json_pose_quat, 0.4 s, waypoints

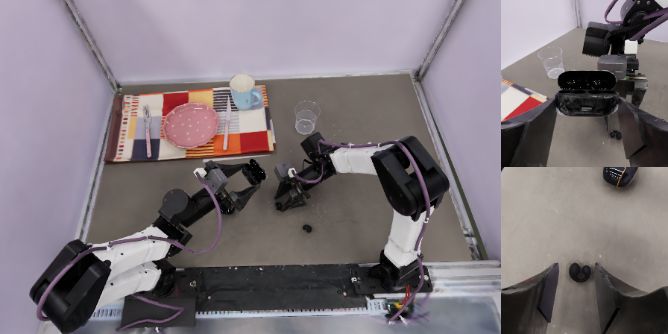R 223 -24 38, -34 83 -43, 93 36 -4, 41. L 226 63 199, 55 -82 13, -82 -56 -8, 67. Camera -179 29 951, 50 3 -87, -1 -100 -5
{"right": {"position": [0.223, -0.024, 0.038], "rotation": [0.448, -0.490, -0.691, -0.286], "gripper": 0.041}, "left": {"position": [0.226, 0.063, 0.199], "rotation": [0.328, 0.567, -0.334, 0.678], "gripper": 0.067}}

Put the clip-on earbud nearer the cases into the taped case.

{"right": {"position": [0.226, -0.026, 0.020], "rotation": [0.440, -0.488, -0.693, -0.297], "gripper": 0.042}, "left": {"gripper": 0.027}}
